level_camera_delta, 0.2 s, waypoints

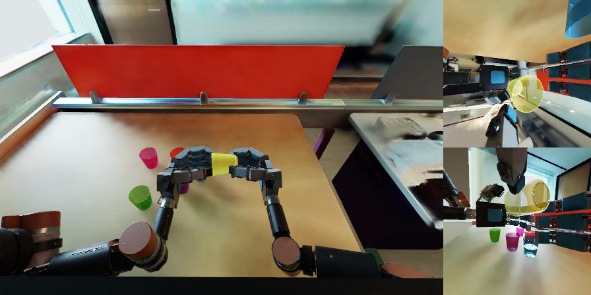R 34 499 411, -100 4 5, -6 -55 -84, 40, tips -99 -62 138, -112 -129 143, -72 -125 131, -45 -140 127. L -43 498 402, 100 2 6, -6 51 86, 90, tips -102 51 143, -127 159 144, -97 173 143, -66 184 140. Base. Head 0 45. Camera 721, 0 71 71, 100 0 0

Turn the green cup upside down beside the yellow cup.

R520500505501500491497t499500500i499499500m500500500r500500500 L470500500501500501503t500501500i500501500m500501500r500501500 B500500500 E500496
